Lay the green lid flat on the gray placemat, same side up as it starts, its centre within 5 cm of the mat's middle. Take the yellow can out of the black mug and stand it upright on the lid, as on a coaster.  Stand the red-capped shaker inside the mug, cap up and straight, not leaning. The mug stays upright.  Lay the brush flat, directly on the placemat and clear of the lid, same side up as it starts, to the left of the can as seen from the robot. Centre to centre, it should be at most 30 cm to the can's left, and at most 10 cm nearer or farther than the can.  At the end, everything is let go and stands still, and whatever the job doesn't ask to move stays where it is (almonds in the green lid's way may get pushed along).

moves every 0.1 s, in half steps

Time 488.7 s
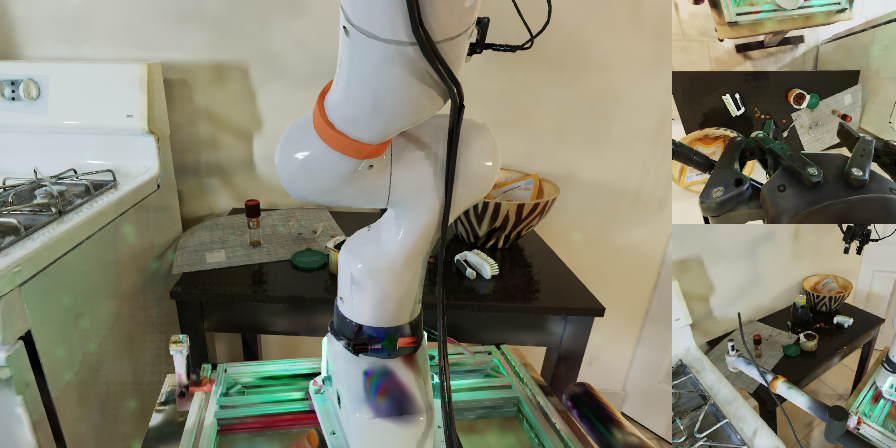C524 R543522463477597501403477509088e523463348

R483518511500496498500
R464538519500492498500
R433572540501486494500
R409598556501480494500
R392618564501478492500
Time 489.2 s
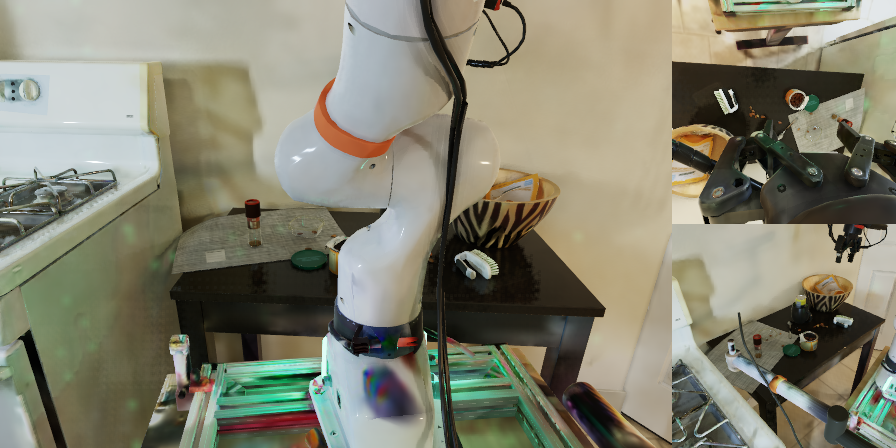C524 R534532468481598499402481501088e523462351

R387628567501476492500
R387632567501476492500
R389632567501476492500
R392634566503474493500
R394634566503472493500
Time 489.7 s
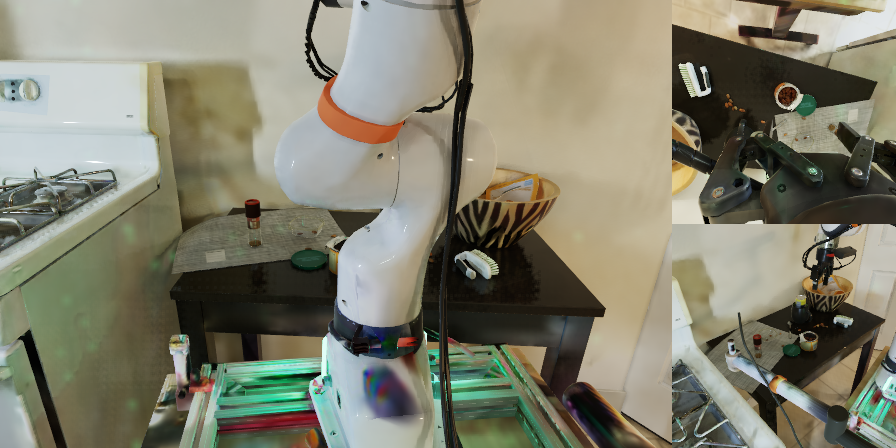C524 R513557480488599497402487484088e522458366

R398638563503470492500
R400642563503468492500
R406646562505464491500
R410650562505462491500
R418656561506458489500
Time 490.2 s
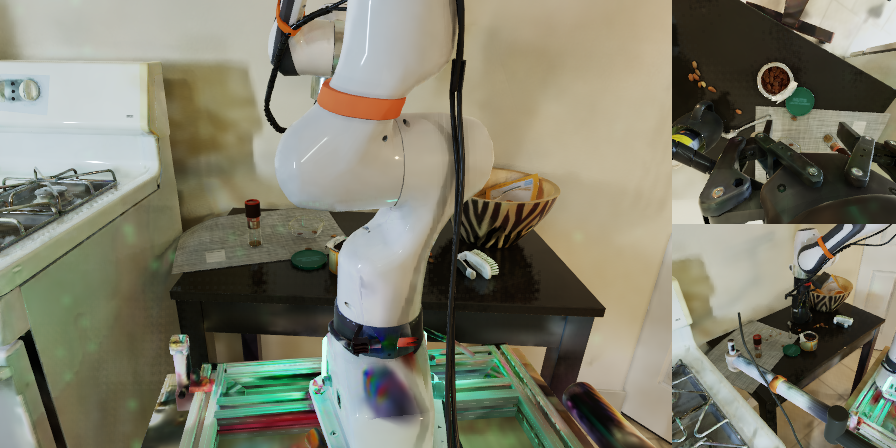C524 R494584489495600498407495464088e515459389

R424660560506456489500
R434664558505466491500
R442668557503478493500
R459660549501488496500
R472648543502492498500
